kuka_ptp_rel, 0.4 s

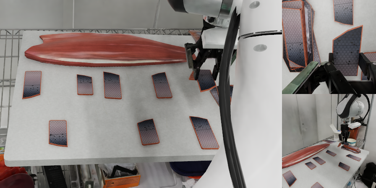R joints -5 40 -10 -97 7 136 -18, 652 -171 138, -2 -2 -100, 2 100 -2, 47. Camera -126 180 744, 74 -18 -64, -13 -98 13

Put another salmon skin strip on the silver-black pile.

PTP_REL {A1 -4.27, A2 1.64, A3 -0.21, A4 3.28, A5 0.67, A6 -1.72, A7 -3.82}
GRIP(6.2)
